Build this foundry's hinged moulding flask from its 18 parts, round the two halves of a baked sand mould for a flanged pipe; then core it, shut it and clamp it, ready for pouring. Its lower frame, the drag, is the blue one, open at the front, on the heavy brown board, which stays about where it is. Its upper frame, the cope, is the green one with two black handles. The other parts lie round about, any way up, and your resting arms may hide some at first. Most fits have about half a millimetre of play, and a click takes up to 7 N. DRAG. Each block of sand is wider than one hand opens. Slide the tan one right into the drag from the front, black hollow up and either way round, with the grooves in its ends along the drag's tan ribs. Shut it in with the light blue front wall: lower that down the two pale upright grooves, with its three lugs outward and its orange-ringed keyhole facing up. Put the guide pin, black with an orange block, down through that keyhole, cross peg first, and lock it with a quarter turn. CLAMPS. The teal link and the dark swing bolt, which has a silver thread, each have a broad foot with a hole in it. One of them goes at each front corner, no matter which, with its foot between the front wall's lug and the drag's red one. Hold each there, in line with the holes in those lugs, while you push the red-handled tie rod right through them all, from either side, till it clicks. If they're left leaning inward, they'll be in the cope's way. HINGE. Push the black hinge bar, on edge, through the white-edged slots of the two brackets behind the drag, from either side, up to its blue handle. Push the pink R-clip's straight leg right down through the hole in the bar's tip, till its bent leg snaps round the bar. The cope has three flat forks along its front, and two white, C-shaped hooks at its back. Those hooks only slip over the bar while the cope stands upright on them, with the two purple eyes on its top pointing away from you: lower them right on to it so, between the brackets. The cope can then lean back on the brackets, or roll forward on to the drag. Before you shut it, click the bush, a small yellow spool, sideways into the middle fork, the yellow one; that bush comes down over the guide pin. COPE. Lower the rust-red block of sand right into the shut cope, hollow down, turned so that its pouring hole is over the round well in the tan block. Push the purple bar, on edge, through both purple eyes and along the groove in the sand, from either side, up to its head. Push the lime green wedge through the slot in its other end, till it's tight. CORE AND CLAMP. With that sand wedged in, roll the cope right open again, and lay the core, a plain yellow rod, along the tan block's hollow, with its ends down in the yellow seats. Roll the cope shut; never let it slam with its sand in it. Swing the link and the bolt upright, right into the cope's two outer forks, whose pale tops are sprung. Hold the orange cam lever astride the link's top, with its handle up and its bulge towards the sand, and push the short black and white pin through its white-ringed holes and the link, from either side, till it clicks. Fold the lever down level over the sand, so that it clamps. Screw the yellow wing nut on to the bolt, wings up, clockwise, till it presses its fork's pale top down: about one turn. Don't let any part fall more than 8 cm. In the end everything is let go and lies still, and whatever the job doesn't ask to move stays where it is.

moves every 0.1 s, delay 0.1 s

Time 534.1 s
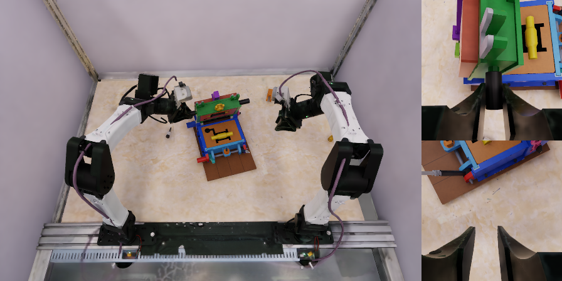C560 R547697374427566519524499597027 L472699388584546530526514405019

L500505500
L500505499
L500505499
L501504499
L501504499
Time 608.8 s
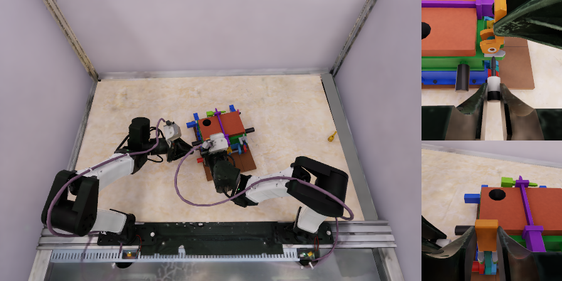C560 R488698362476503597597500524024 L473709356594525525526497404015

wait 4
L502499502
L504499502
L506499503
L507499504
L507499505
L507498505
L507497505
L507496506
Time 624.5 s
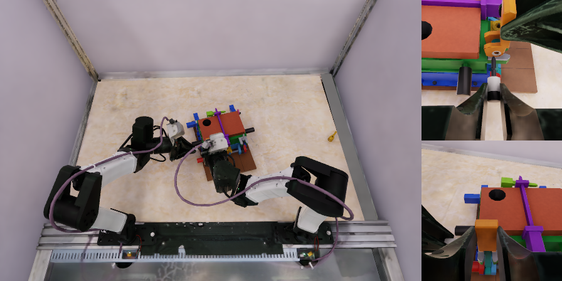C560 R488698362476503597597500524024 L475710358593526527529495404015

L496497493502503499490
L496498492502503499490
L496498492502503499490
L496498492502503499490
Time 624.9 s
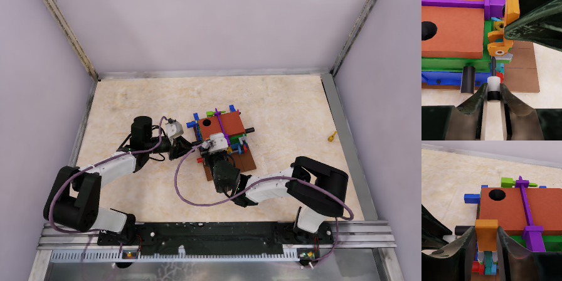C560 R488698362476503597597500524024 L474710358593526527529496404015

L497499492
L497503493
L498507493497501501490
L498508495497500501490
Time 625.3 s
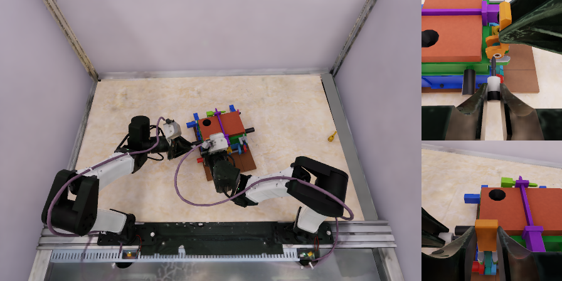C560 R488698362476503597597500524024 L474708357594523526527500404015

L499506497497500501490
L499504498
hold
hold
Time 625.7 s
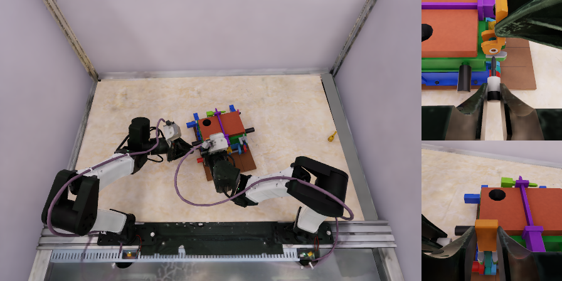C560 R488698362476503597597500524024 L473709356594525525527498404015

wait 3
L503499502
L505499502
L506498503
L507498504
L507498505
L508498505
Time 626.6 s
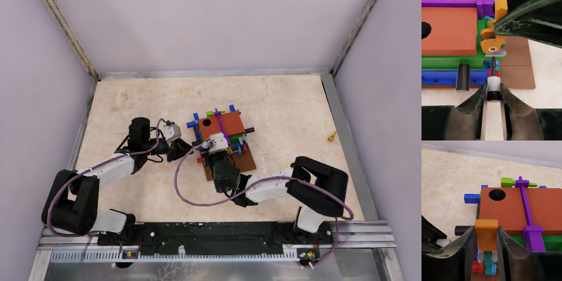C560 R488698362476503597597500524024 L473709356594525525526497404015

L508497506
L508497508
L508496509
L508496510
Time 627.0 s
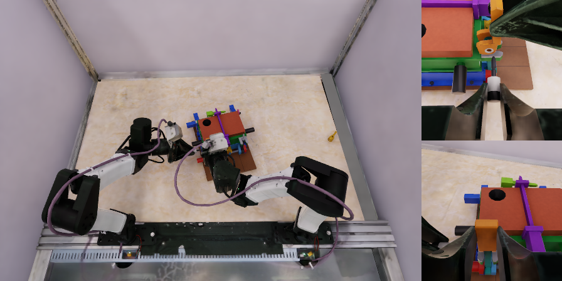C560 R488698362476503597597500524024 L474710355594526523525496403015

L509494510
L509493511502498499490
L508492511502498499490
L507492512503498499490
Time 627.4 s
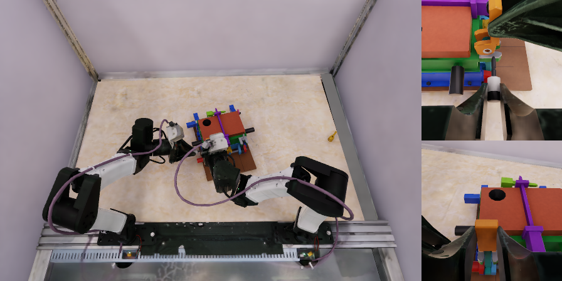C560 R488698362476503597597500524024 L475711355594526523525495403015

L506492512503498499490
L506491511503498499490
L506492511503498499490
L505492509503498500490
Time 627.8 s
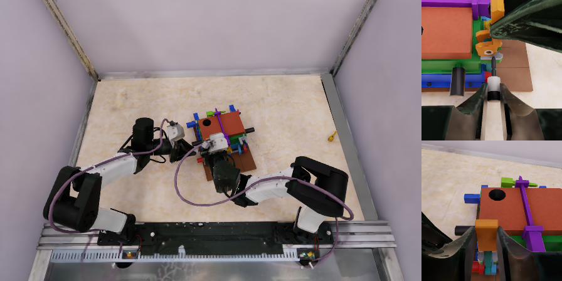C560 R488698362476503597597500524024 L476710356594526523526495403015

L503495507
L502496505
L502496505
hold
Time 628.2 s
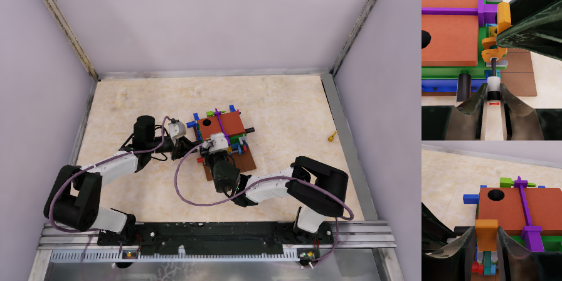C560 R488697362477503597597500523024 L477709358593526525527497404015

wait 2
R500501499 L500500500
L500500499
R500501498 L501500498
R500500498 L500500498
R500500498 L502501499
L503501499
L504500499
L505500500
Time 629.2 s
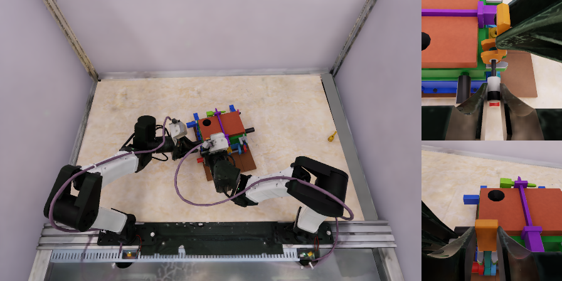C560 R488697362477503597597500523024 L478709358593526525527497404015

L505500500
L505500500
L504500500
L502500500
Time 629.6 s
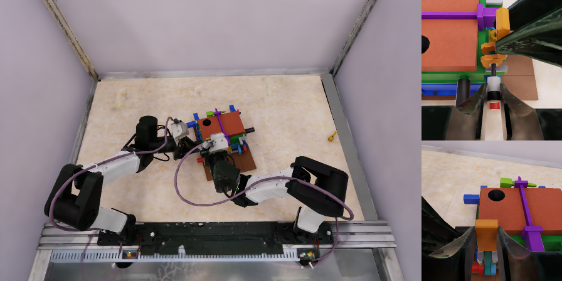C560 R488697362477503597597500523024 L479709358593526526527498404015

hold
hold
hold
hold
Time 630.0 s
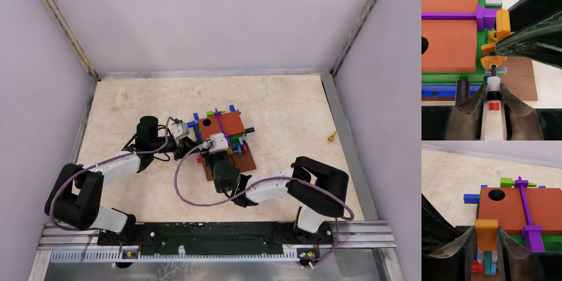C560 R488697362477503597597500523024 L479709358593526525527497404015

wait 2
L503500501
L506500501500500499490
L508500502
L509500503
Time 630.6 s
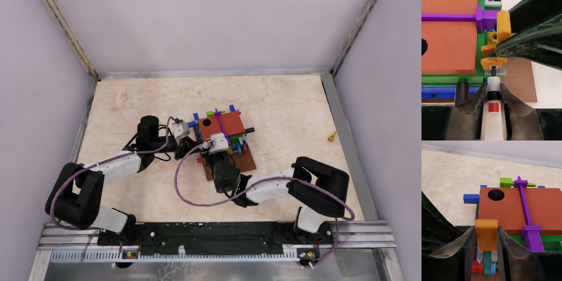C560 R488697361477503597597500523024 L480709358594525525527497404015

L510500503
L510500503
L507500502
L504500502
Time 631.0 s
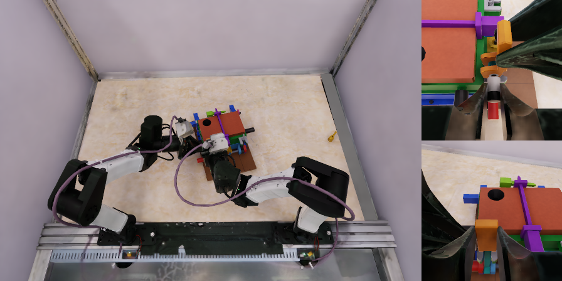C560 R488697361477503597597500523024 L483709358594525525526496404015

L503500501
L502500501
hold
hold
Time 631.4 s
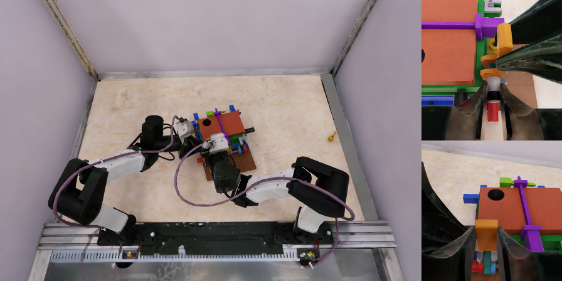C560 R488697361477503597597500523024 L483709359594525525527496404015

hold
L501500501501499500519
L501500501501499500519
L501500500501500500517
L499502498
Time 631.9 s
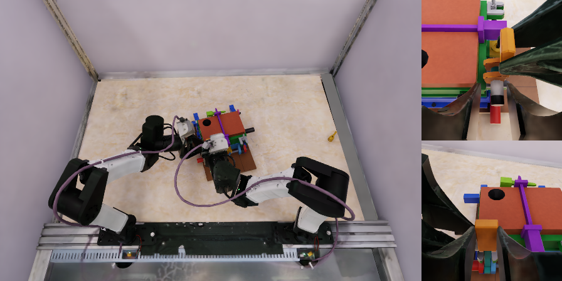C560 R488697361477503597597500523024 L484708359593524527528499404032

L498503497
L498504497
L499503496
L493498495
L486493493
L475482491
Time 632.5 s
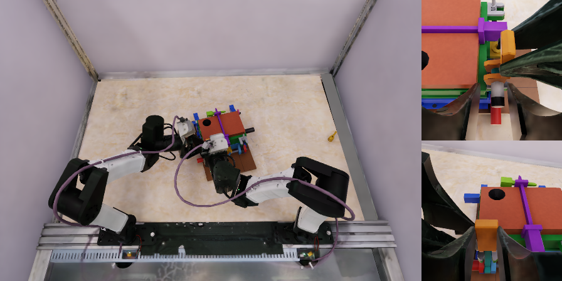C560 R488697361477503597597500523024 L484709359593525526528498404033

L467469490
L463461487
L463461483501503499500
L475478482498504500500
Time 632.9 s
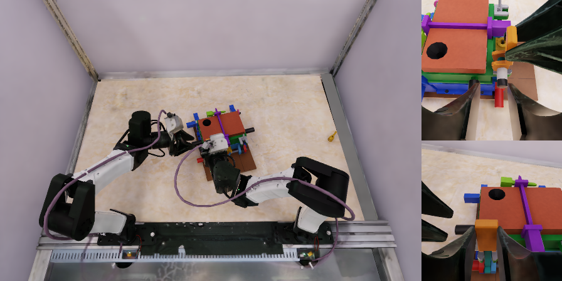C560 R488697361477503597597500523024 L474699359593523530531499405033

L486494483496504501500
L496504485495505501500
L499506489496504501500
L499503492498503500500
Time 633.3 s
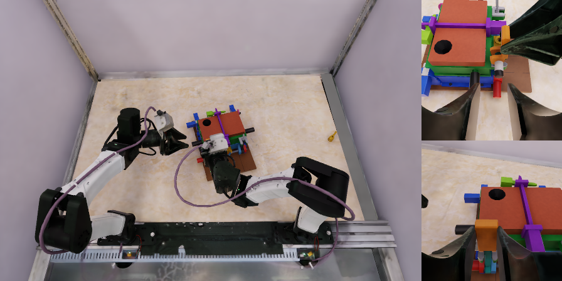C560 R488697361476503597597500524024 L470695357593524528529498404033

L499501494
L499500496
L499499497
L499499499
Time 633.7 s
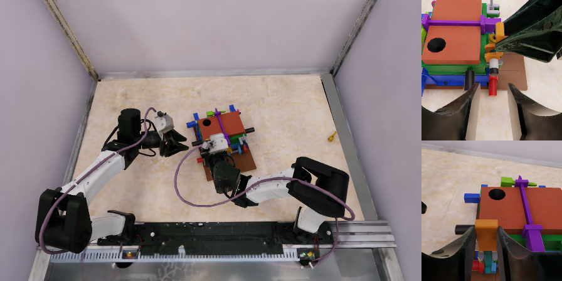C560 R488697361476503597597500524024 L470696355593525526527497404033

hold
hold
hold
R499500505492500498506
R498500509485500496500
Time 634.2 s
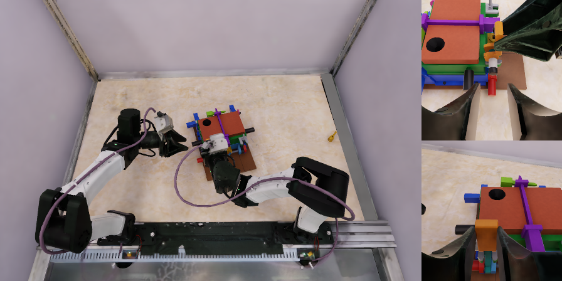C560 R488697361477503597597500524024 L469696355594524525527496404033

R497501512478500495500
R497502512475499493500
R498504511473499494500
R499505511473500494500
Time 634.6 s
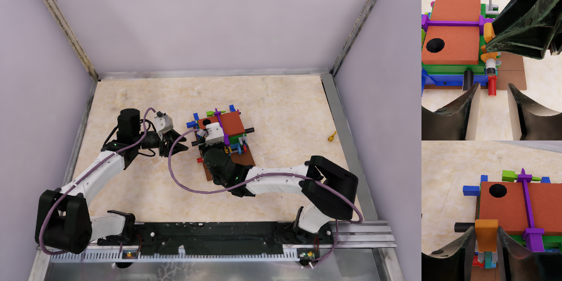C560 R486698365477521595597498524024 L469696355594524525527497404033

R499506509473500495500
R498507508473500495500
R499508508473501495500
R499509508473501495500
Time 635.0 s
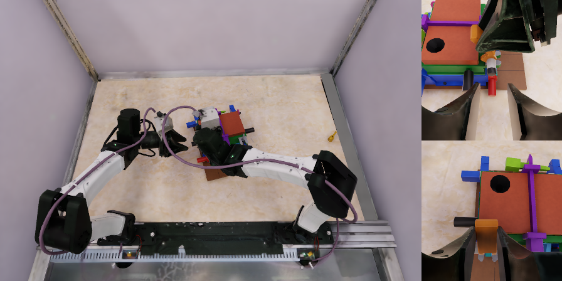C560 R485699369478546586597498526024 L469696355594524525527497404033

R499510508473501495500
R498510507474501494500
R499511507474501494500
R499512506475501494500
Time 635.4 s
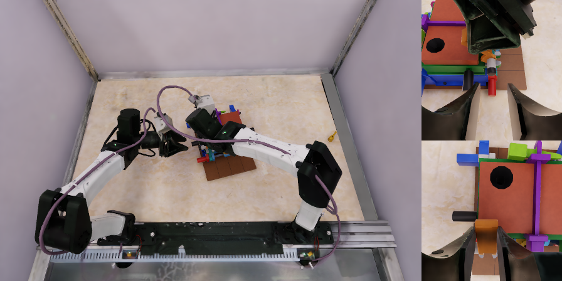C560 R485702371483569571597498526024 L469696355594524525527497404033

R499513505475501495500
R499513505475501495500
R499513504477501495500
R499513503479501495500
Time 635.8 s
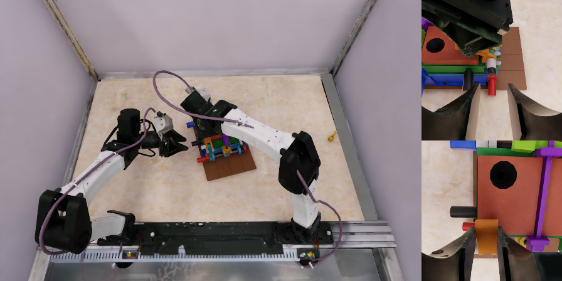C560 R484705374488585551596498526024 L469696355594524525527497404033

R500512502483501496500
R500512502487501497500
R500512502491501498500
R499512502493501499500
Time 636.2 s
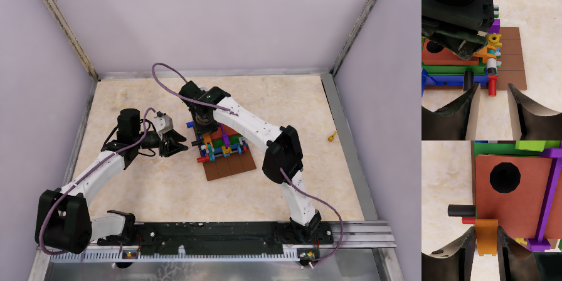C560 R484707375492593537596498526024 L469696355594524525527497404033

R499510501495501499500
R500508501496501499500
R500507500497501499500
R500507501
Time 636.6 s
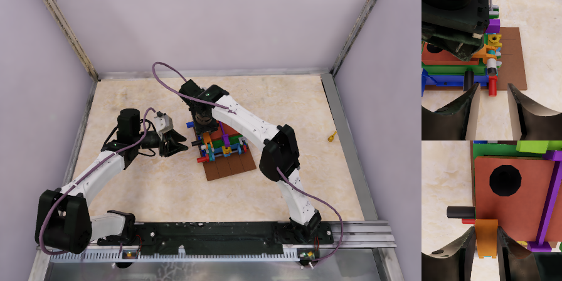C560 R484708375492594534597498526024 L469696355594524525527497404033

R500507501
R501507501
R501506501
R500506501
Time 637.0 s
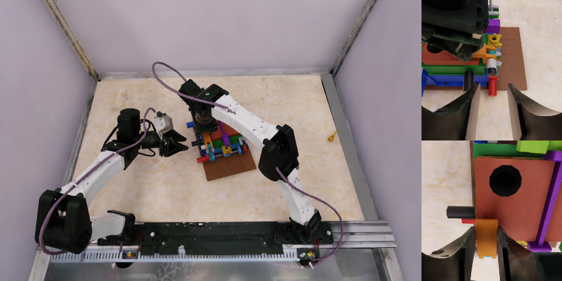C560 R484709375493594533597498526024 L469696355594524525527497404033

R500506501
R500506500
R500505500
R500505500
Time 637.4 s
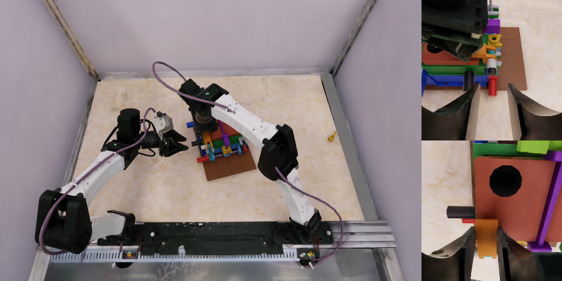C560 R484709375493594532597499526024 L469696355594524525527497404033

R500505500
R500505500
R501505501
R500505500
R500505500
R500505500
R500504500500500499514
R500503499500500499513
R500501499500500499510
R504499499501499497500
